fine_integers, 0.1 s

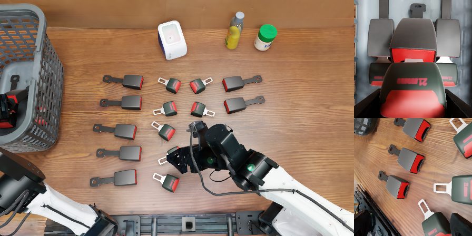R 194 24 149, 21 73 -65, 32 -68 -66, 73. L 360 555 168, 41 2 -91, 4 -100 0, 51. Camera 35 46 888, 35 -3 -94, -4 -100 1
19423,2369,14887,-22935,-2710,-4150,7270,35966,55456,16783,-30584,-533,-6612,5080

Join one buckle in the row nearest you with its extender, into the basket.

19433,2367,14894,-22936,-2707,-4149,7294,34488,55614,12655,-31063,-545,-4561,2989
